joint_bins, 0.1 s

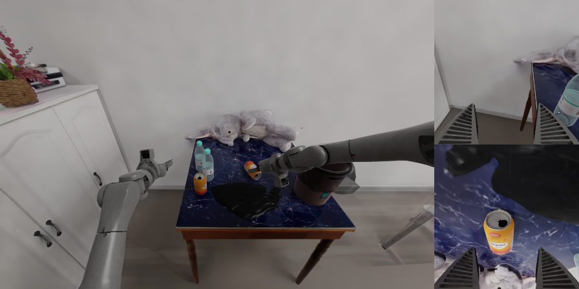R joints 43 -49 -128 -93 -77 8 22, 710 -194 115, 68 19 -71, -35 93 -8, 92. L joints 49 4 -8 -116 -13 54 7, 685 314 171, 88 9 -46, 14 -99 9, 92. Base. Camera 48 28 696, 84 0 -54, 0 -100 0

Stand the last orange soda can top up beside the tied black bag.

128 127 127 130 127 128 125 197 128 128 128 128 128 128 128 197 128 128 128
